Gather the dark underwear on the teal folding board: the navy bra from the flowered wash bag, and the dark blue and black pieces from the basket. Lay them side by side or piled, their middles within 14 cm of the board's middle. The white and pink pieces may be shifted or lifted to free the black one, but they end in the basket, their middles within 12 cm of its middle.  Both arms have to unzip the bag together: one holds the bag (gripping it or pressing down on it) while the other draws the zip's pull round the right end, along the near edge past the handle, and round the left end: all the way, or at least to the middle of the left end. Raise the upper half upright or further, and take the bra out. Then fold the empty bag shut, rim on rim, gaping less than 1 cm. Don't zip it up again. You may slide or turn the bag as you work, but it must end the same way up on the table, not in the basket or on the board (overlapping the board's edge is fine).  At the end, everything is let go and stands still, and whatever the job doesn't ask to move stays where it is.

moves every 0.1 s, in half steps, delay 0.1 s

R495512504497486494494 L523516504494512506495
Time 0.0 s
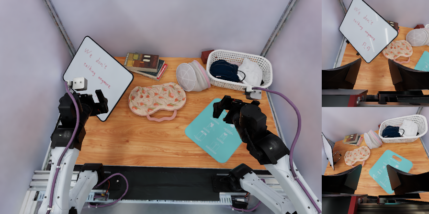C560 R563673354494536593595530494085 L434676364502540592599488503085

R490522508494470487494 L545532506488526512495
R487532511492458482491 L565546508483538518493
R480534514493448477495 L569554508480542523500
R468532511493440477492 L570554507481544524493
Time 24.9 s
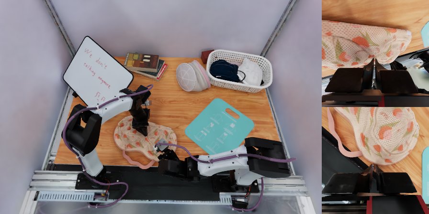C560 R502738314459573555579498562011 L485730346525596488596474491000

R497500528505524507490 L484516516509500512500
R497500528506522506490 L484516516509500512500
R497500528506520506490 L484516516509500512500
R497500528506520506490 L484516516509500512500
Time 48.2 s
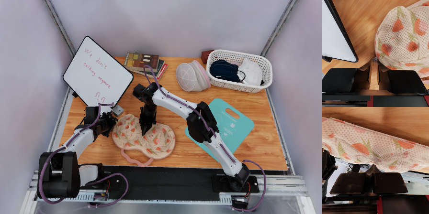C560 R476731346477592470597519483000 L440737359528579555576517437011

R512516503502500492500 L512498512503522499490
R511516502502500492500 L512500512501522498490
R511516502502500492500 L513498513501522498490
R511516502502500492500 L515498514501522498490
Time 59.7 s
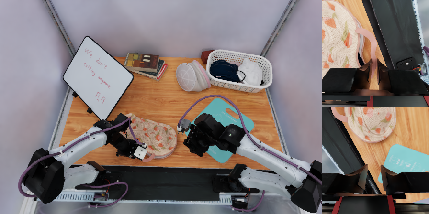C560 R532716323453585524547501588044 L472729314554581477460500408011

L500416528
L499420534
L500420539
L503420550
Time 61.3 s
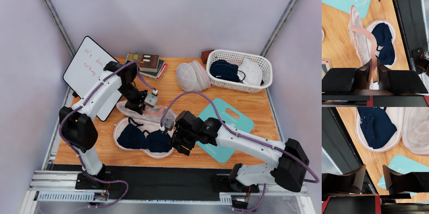C560 R518719326458589516539501592058 L483698356552582476461498408011

R403504522502486497508 L504490556
R412506520500486496506 L501492545
R436504514502488497500 L498488531
R451504508502490497508 L494484515
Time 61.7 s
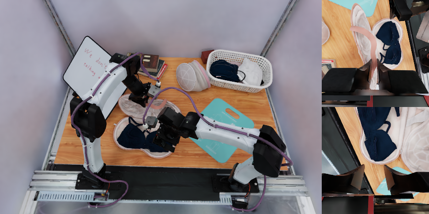C560 R503719329459590513533501594066 L485700365552582476460498408011

R462504506502490497508 L492482502
R460504504500488496506 L489480498
R468508502501488494500 L491480499
R478510498500490493500 L491480499
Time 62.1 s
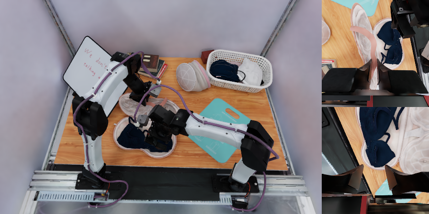C560 R495719332458590513531501595073 L486700366552582475460497408011

R484508495500490493500 L491480499
R487508495500490493500 L492484502
R489508496500490493500 L493488505
R490510494500490493500 L494494506
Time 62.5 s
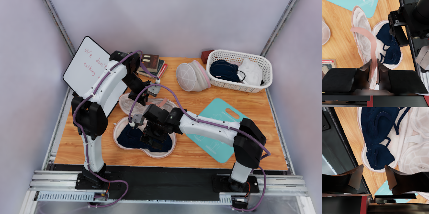C560 R491720332459590512529501596073 L485698366553581474460497408011

R490508494499492495500 L496498507
R495508493500492496500 L497500505
R500506493500492496500 L498500503
R504506493500492496500 L498502503
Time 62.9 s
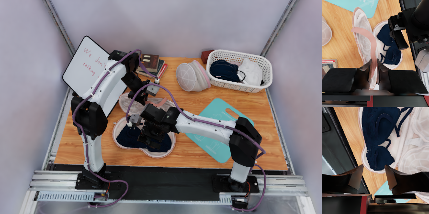C560 R490720333460591511528501596073 L485697366554580474460498408011

R504506493500494496500 L498502503
R504506493500494496500 L498502503
R504506493500494496500 L498502503
R504506493500494496500 L498502503
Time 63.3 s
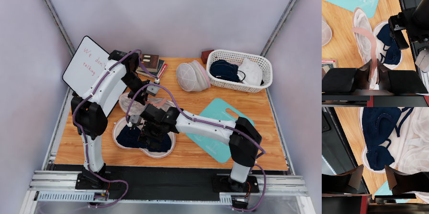C560 R490720333460591511527500596073 L485697366554580474460498409011

R503504495
hold
hold
hold
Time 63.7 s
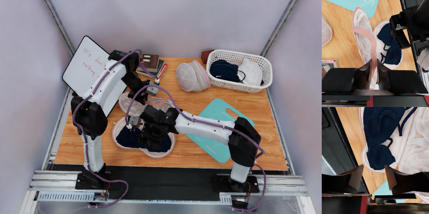C560 R490721332461592510525500597073 L485698366553581475460498408011

hold
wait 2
R472512512499496502500
R447524522499492502500
R451524520499492502500
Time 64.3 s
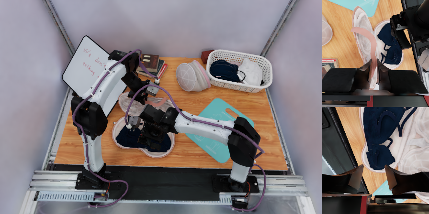C560 R489721333461592510524500597073 L485698367553581475460499409011

R446532521500490500493
R441526521499488502493
R442512519499490506495
R447522515498490503500
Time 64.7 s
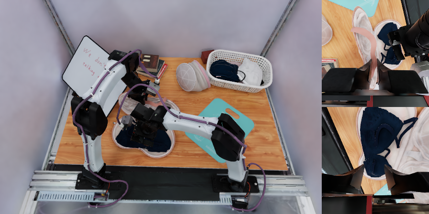C560 R480726337462592509520498598067 L485698367553581475460499409011

R457530510496488502500
R461522507498490503500
R471528502496492502500
R484530495496494502500
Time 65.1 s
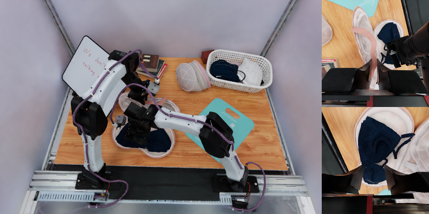C560 R474731340462592508517498599067 L485698367553581475460499409011

R483528497497496505500
R481530496498496508500
R484530495498498508500
R490526494497498505500
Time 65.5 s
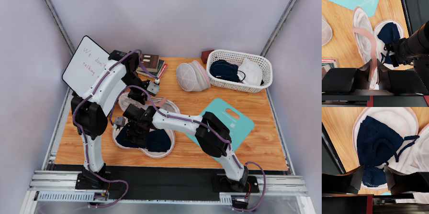C560 R472734340462592508516498599067 L485698367553581475460498409011

R496530491
R499534490
R499538490
R500540488
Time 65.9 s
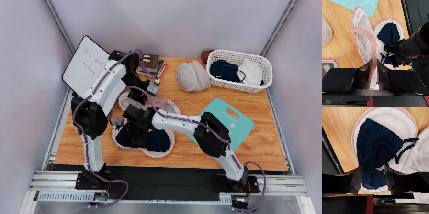C560 R471735341461592508516498599067 L484698367553581475460498409011

R502540489
R503540488494498499460
R505540487492498498460
R511540485493498496460
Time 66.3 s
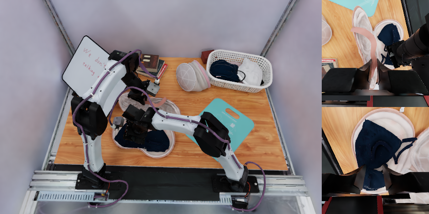C560 R469735341458590509515497599043 L484698367553581475460498408011

R514540488494500494469
R515536490494500494471
R515536490494500494471
R515534490494500494471
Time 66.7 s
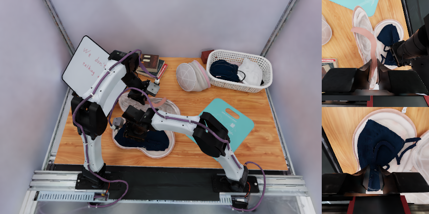C560 R469736341458590508515498599029 L484698367553581475460498408011

R515534490494500494490
R515532490494500494490
R515532490494500494490
R515530490494500494490
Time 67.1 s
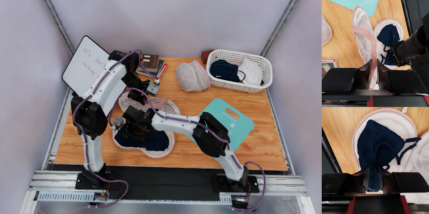C560 R469737341458590509515498599029 L484698367553581475460498408011

R516530489494500494490
R515528490494500494490
R515528490492500493490
R515528490492500493490
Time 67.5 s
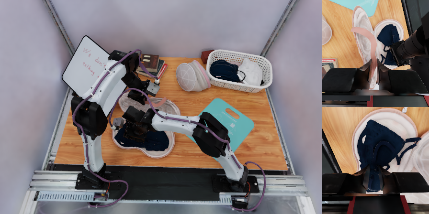C560 R469737341458590509515497599029 L484698367553581475460498408011

R515528490492500493490
R515528490492500493490
R515528490492500493490
R515528490492500493490
R515528490492500493490
R515528490492500493490
R511520493496500495490
R506512497
R505506496
R504500498
R504492498
R504482498
R505462499
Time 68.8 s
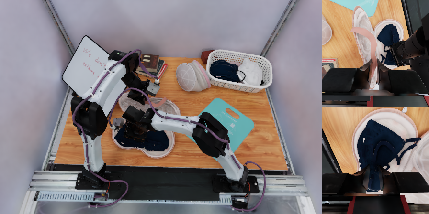C560 R469737341458590508515498599029 L484698367553581475460498408011

R506444497
R508418498
R505398499
R504410500
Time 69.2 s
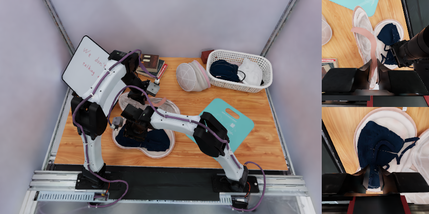C560 R470733340461592507515499599029 L484698367553581475460498408011

R504428500501500505490
R505446499501500505490
R503450499502500508490
R499450502504500509490
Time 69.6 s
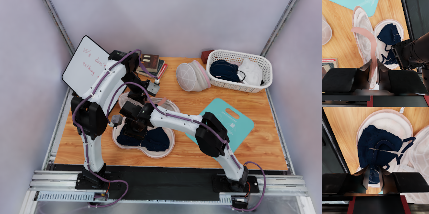C560 R471729340463593506515500599029 L484698367553581475460498408011

R498448503504500509490
R498450503504500509490
R495456504504500509490
R493468505502500508490
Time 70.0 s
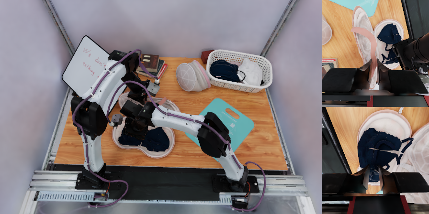C560 R471726340462592506515499599029 L484698367553581475460498408011

R492484502
R495500501
R498508499
R500508500
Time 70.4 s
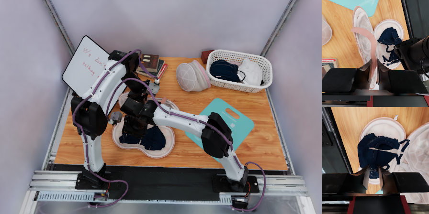C560 R470722340459591507514499599029 L484698367553581475460498408011

R500508500
R499506502
R500508500
R500506500
R500506500
R500506500
R500506500
R513480498
R526452495
R538428490
R548402489
R554386490
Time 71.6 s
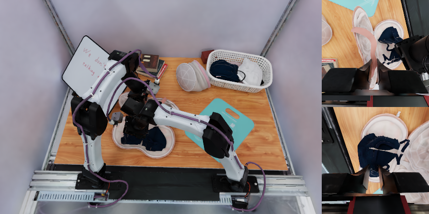C560 R473720338461592506514500599029 L484698367553581475460498408011

R561386492
R579400488502508501490
R593416483498512499490
R603432479498516496490
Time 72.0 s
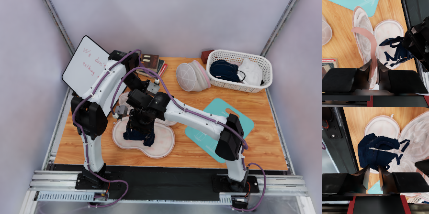C560 R479703337457590508515498599029 L484698367553581475460498408011

R608450478496518495490
R590472481495516493490
R590486485493518491490
R593492492493518491490
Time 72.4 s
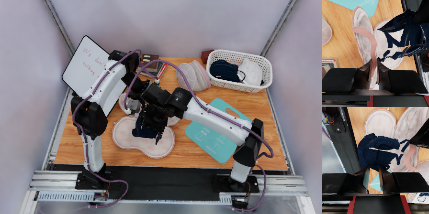C560 R492692335455589511519498598029 L484698367553581475460498408011

R586498492494518490490
R593496496495516493490
R593496499496512495490
R594506502497510494490
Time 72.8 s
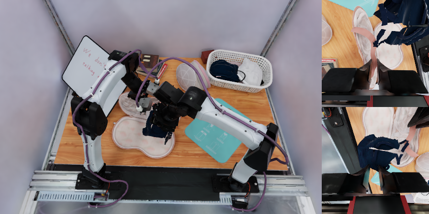C560 R503690334457589512525499597029 L484698367553581475460498408011

R597510504497508494490
R596512503496504495490
R590518502494502494490
R593518504494502494490
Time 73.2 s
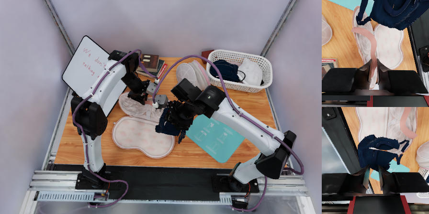C560 R517689336458590515531499595029 L484698367553581475460498408011

R592516501496500495490
R591518503497500494490
R595518507497500494490
R592518501494498494490
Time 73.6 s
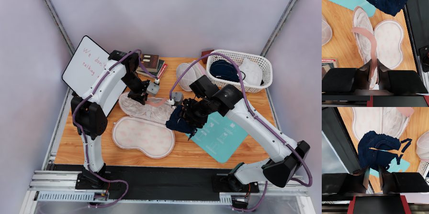C560 R530689339458589517534498594029 L484698367553581475460498408011

R586522495491496495490
R587522493491496495490
R588522492490496497490
R582520490492496498490
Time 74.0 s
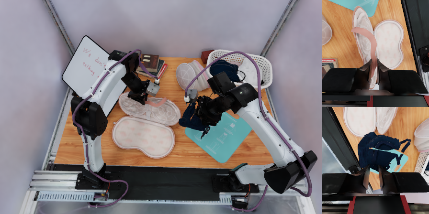C560 R544689342459590518537498593029 L484698367553581475460498408011

R585520490490496497490
R584522487489494498490
R577520487488492500490
R578520486488492500490
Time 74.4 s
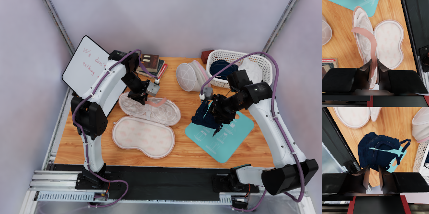C560 R558690344461590520540497592029 L484698366553581475460498408011

R574520485487492502490
R568520487487492502490
R545518487488492505490
R532514489488490505490
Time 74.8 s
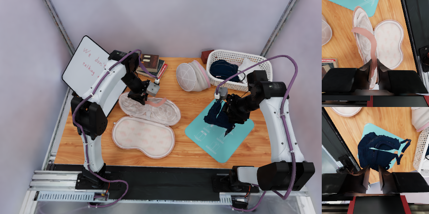C560 R571691345462590520541497591029 L484698366553581475460498408011

R525510489490492506490
R526508492490496506490
R523506493491496507490
R517504491491496507490
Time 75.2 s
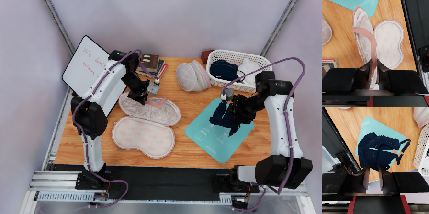C560 R577692345462591519540497592029 L484698366553581475460498408011

R514504492491496507490
R511504490490498506490
R510504492489498507490
R510504492489500507490
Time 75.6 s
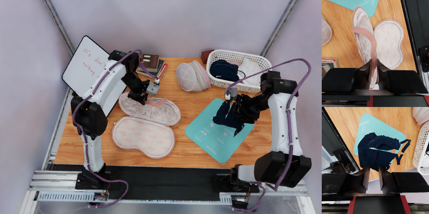C560 R580692346462591519539497592029 L484698366553581475460498408011

R508504491490500508490
R502506489490500508490
R495504488490500508490
R491504488489500507490
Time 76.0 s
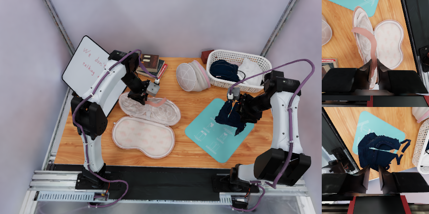C560 R583693346462591519539497592029 L484698366553581475460498408011

R491504488489500507490
R491504488489500507490
R491504488489500507490
R493504489491500507490
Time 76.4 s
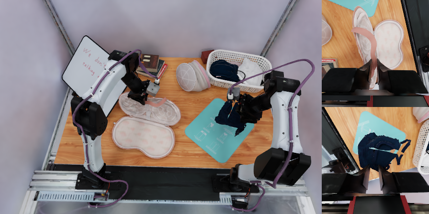C560 R583693346462591518539498592029 L484698366553581475460498408011

R493502491494500506490
R497500494
hold
hold
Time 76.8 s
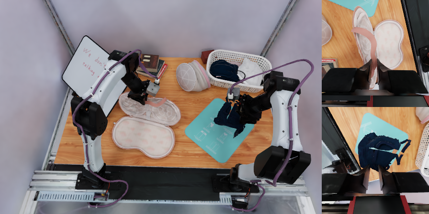C560 R582693345459590516539502592029 L484698366553581475460498408011

hold
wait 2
R503518499 L495494474
R502534497 L487490446
R502546492 L480492419
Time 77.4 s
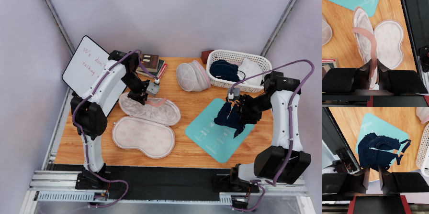C560 R582693344459590515539502592029 L484698365553581475460498408011

R501552491 L478494408
R501540494 L484502421
R498536499506500497490 L489518424
R496534500506500497490 L491532425
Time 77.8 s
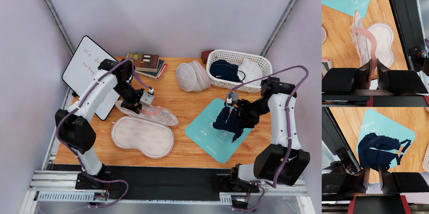C560 R582701343458590513539505592029 L479694350554581477460500408011

R495536501506500497490 L488540421
R490538501 L489544424
R488538500 L489548428
R486540501 L491554432
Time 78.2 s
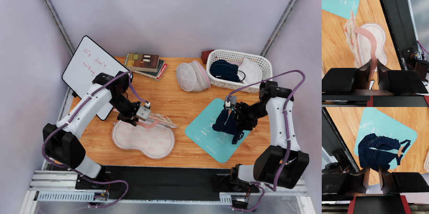C560 R582705343458590514539503592029 L476697338553581476460499408011

R479538504 L493564438
R476536505 L493570440
R475532506 L495574446
R475532506 L495580453
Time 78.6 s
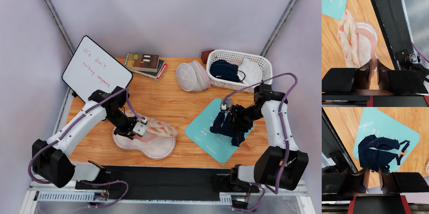C560 R578710343458590514537503593029 L473706323553581475460498408011

R477532507 L497584459
R477534507 L498588464
R477536507 L499592469
R477536507502504497490 L503592479
